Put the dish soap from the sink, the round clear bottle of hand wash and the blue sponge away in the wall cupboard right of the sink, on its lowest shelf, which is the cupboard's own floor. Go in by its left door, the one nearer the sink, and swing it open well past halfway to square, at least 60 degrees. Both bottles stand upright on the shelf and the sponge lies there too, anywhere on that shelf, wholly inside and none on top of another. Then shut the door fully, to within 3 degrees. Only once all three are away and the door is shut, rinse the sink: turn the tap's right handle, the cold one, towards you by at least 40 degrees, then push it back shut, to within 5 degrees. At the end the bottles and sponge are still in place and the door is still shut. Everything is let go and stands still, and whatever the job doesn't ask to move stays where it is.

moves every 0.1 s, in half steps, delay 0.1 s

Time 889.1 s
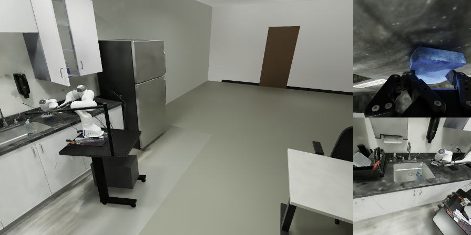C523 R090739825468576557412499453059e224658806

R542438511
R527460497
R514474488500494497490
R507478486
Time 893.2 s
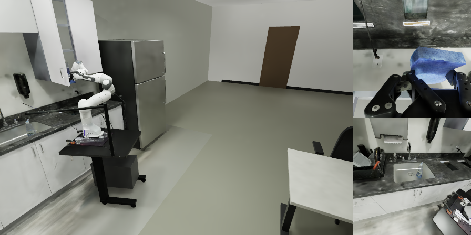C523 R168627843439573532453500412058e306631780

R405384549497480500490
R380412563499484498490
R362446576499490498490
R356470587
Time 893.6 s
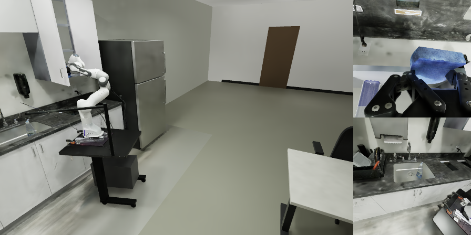C523 R152615846437574524464499407058e290625788

R357482592500498500490
R359484595501498502490
R372484591
R384486589503502503490
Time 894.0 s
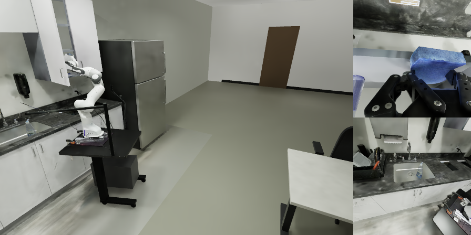C523 R130618853439577520468498405058e269621794

R404490582504504505490
R421492577504504505490
R450498568505506503490
R473504561505506503490
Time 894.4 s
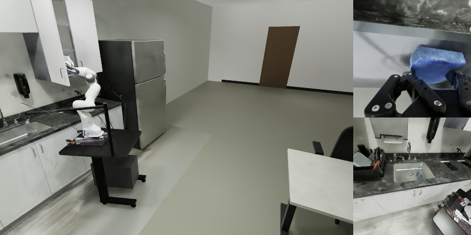C523 R116620858439577518469497405058e255621796

R491508553505508503490
R500508548507508505490
R501502544507506505490
R501502544507506505490
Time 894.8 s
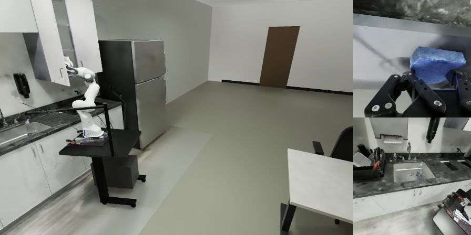C523 R115621859439577518469497405058e252622797

R501502544507506505490
R501502544507506505490
R501502544507506505490
R501502537504506505490
R501502526
R501502513
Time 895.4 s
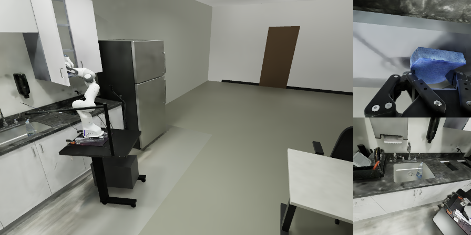C523 R116621864438576521466499406058e252622797

R498502504
hold
hold
R497502497
R497500497500500500529
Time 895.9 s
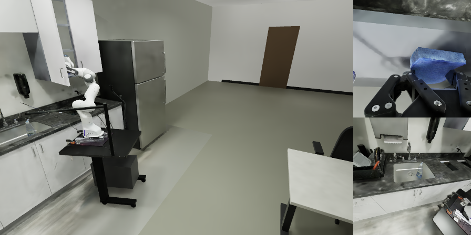C523 R116621865438576522466499406058e252622797

R497500497500500500529
R497500497500500500529
R498498494500498500522
R498496494500498500513
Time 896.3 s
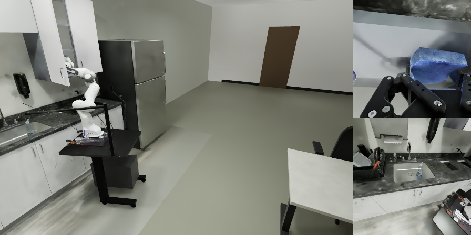C523 R116622865438576522466499406083e252622797

R498494494
R509480492
R519466491
R544446483
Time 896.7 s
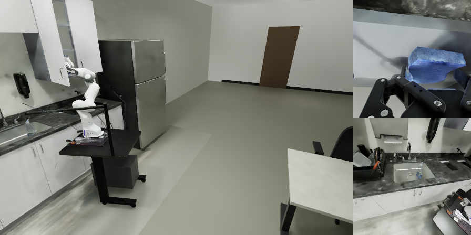C523 R115621864437575521466499406088e252622797

R567432479
R598450467500504497500
R620474455499506496500
R641520437499508496500
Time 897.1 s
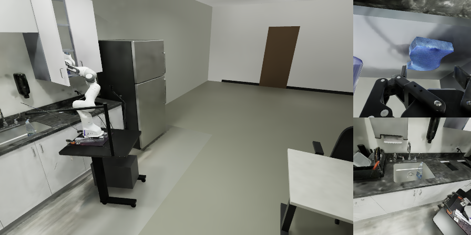C523 R122611863436573523466499406088e258621796

R654558423497512497500
R639602415500512506500
R617630415502510517500
R579660420505508527500
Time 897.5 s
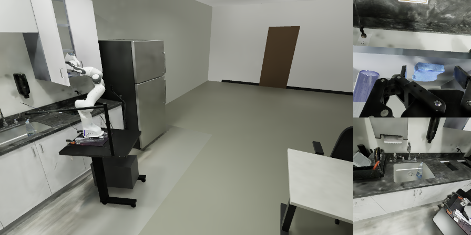C523 R145619856438573530459502409088e282623790

R549676419509506535500
R520680413509502537500
R502682408506498537500
R490672394504492534500
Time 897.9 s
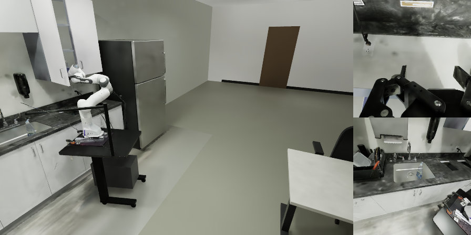C523 R150645850430560539455504411088e301633786

R484662388501490528500
R478646378499488523500e526542499
R474634374497486518500e512542511
R469620368495484512500
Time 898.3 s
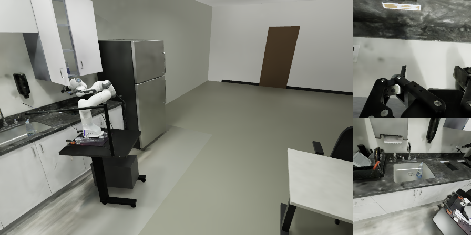C523 R145668833421550536461503408088e306641787

R463610364494482508500
R452598358493478504500
R447590355491476502500
R443584353489478499500
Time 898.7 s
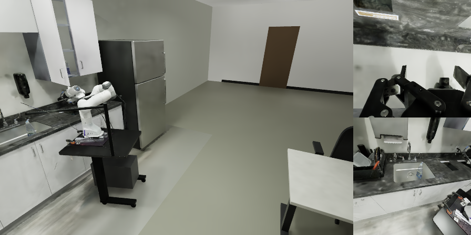C523 R138684812416548526472503404088e303646791

R444582355490480498500
R442578356492482494500
R442578356492484494500
R440572356493488492500
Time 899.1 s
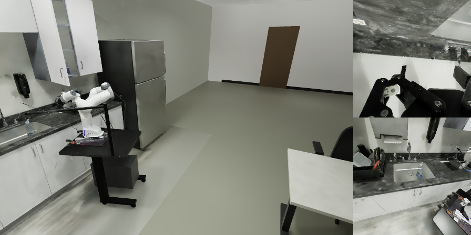C523 R129696788415550513486502401088e293651800

R437570356493490492500
R434566356493492492500
R434562356494494490500
R433560357494496490500e350522539
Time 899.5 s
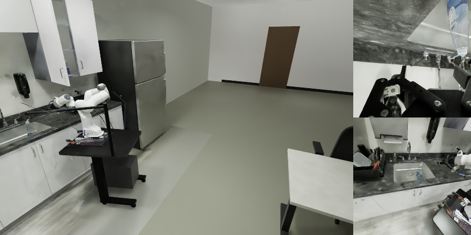C523 R119705764416553506494501400088e275656808

R430556360494498490500e337512527
R429554374496500490500
R429552384498500491500
R450538432499504493500
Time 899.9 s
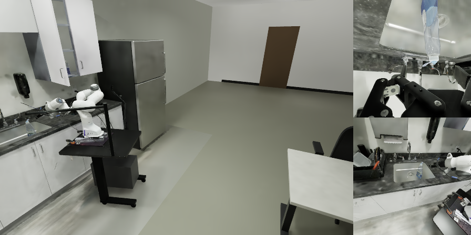C523 R109712740418557500500500400088e254658812

R470528475498506494500e441502496
R488518511497508497500
R500514530497510497500
R504514529497508497500
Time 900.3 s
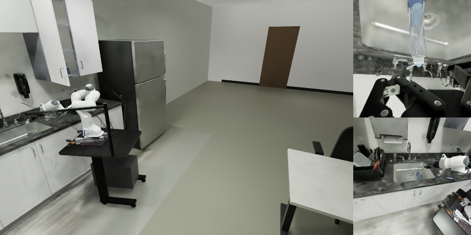C523 R105713733418558499501500400088e243658811

R506512524497508497500
R506510519499506498500
R505506512
R504504505
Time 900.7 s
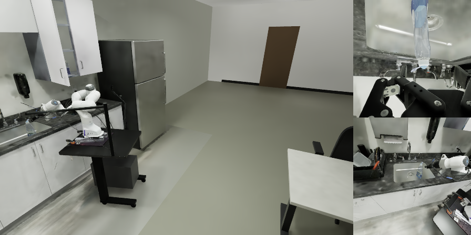C523 R105715736419559501498499400088e244658812

hold
hold
R503500497
R503500497
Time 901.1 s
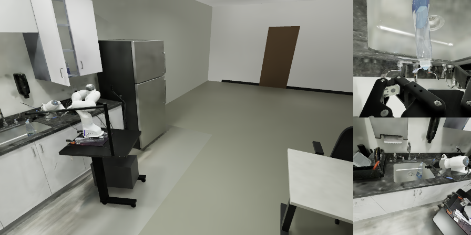C523 R105715737419559502497499400088e244658812

hold
hold
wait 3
R487510501
R474522501
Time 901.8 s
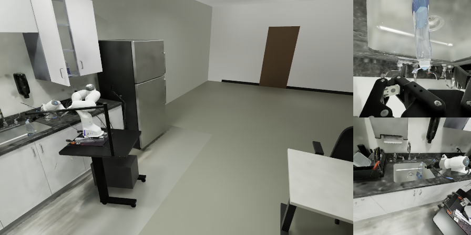C523 R105715737419559502497499400088e244659812

R445548501
R416570499e410522486
R394586492e388528479
R382590487
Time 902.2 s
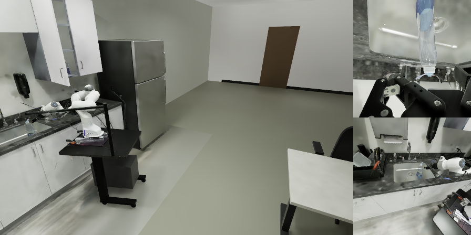C523 R099724739419559505495501400088e238661811

R388578484497494500500
R397566486496494501500
R421546489496494501500e424506471
R438532493496494501500e441492475
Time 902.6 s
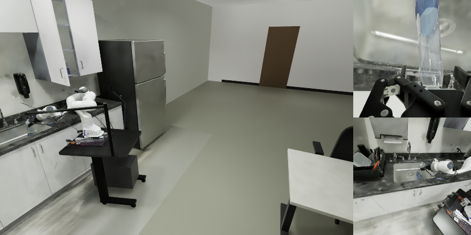C523 R087735738420560505495501400088e225665808

R458516495497496503500
R469500498497496503500
R478494496498494504460
R482492497500494503460
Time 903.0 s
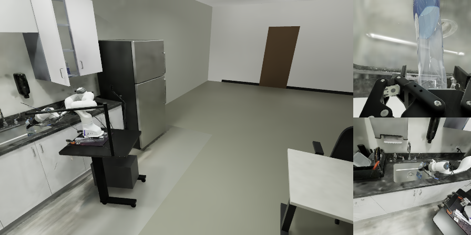C523 R083738738420560504495500400084e221667806

R485494498500494503460
R485494498498496501460
R487494498500496500460
R490494498501498502460
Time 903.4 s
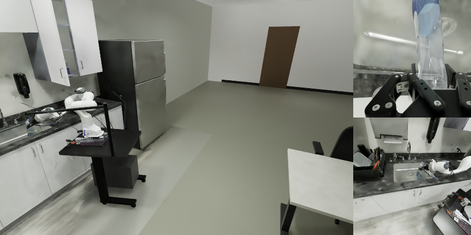C523 R082738737419559502497499400048e220666806

R494496500502498499460
R497496500500500500460
R500496500500500500460
R501496502500500500460
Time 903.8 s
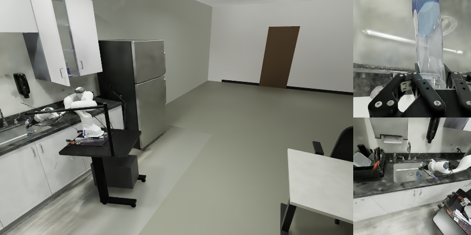C523 R081738737419559502497500400045e219664805

hold
hold
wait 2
R503482500
R504466502
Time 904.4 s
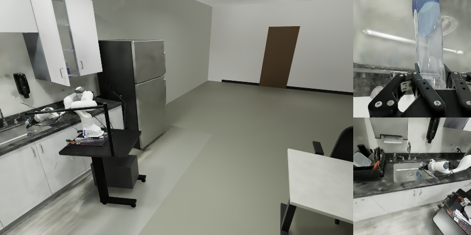C523 R081737737419559502497499400045e219663805

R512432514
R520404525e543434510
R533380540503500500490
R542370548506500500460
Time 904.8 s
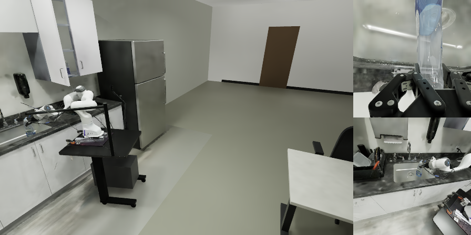C523 R080726739419558501496496400035e222658805

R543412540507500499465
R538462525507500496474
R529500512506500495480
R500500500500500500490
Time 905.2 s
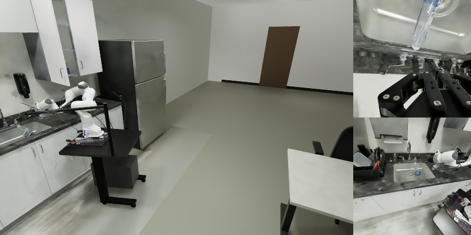C523 R084713743418558503496498400001e228648806

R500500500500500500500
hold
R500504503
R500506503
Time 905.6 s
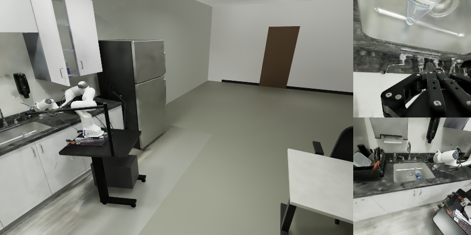C523 R084712743418557502496499400000e228647805

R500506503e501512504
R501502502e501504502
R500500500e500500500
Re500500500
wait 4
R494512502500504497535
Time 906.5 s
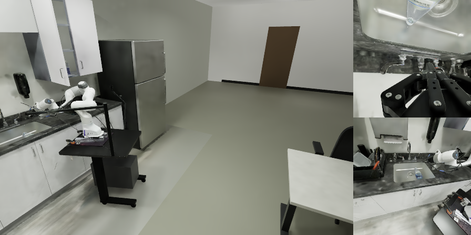C523 R084712743418558502496498400000e228647805

R487524503500508494535
R474550507501516489540
R461574507500524482539
R449592505499530477540
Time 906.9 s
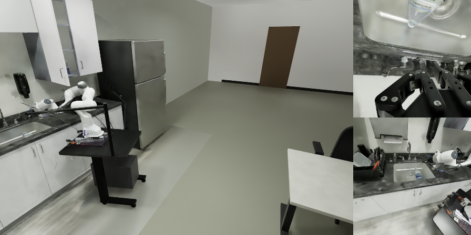C523 R082716744421561507490499400029e224648804

R442598503496534477537
R439602506496534477540
R439604509493536477536
R441606512491536478532
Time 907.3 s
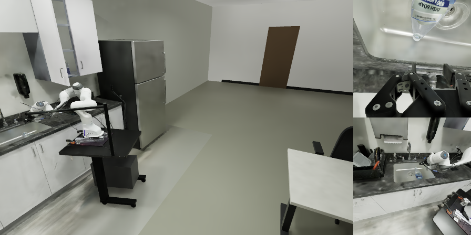C523 R075730745432571518475500403063e212651798

R442604513491534478524
R450596512491530481515
R454586511493528483507
R468560509495520488500
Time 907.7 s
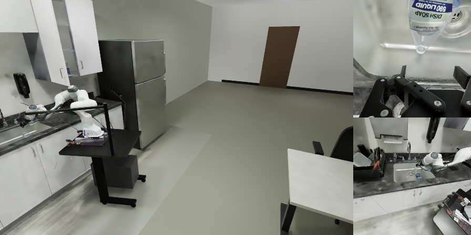C523 R068742746442578524461500408087e202658793

R481538509496514493500
R489522509497510497500
R496514511500506497500
R499510511
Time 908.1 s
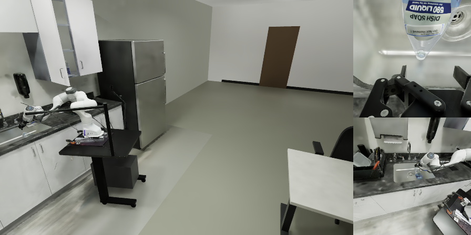C523 R066746746445580525457498410087e198662790

R499510508
R500508506
R498508501
R499504498
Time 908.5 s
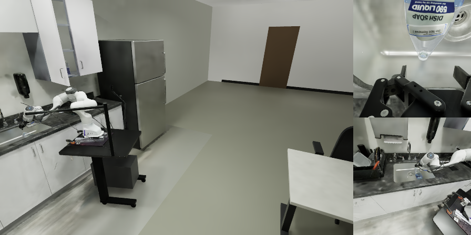C523 R066747747446580526456499410087e198662790

R499502498
hold
hold
hold
